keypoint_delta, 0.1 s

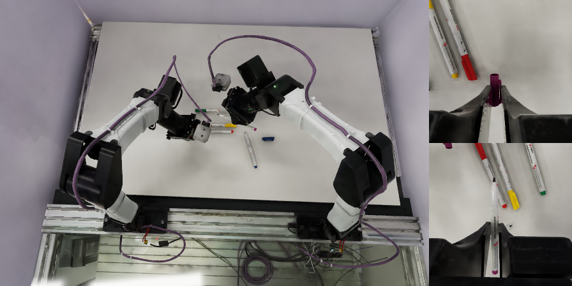R 58 762 315, -55 83 10, 40 16 90, 9. L -91 826 277, 55 82 -15, -29 3 -96, 14. Camera 880, -1 96 30, 100 1 0

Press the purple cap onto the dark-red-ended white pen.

R500500500503501508496499492 L491459489509500532500497506
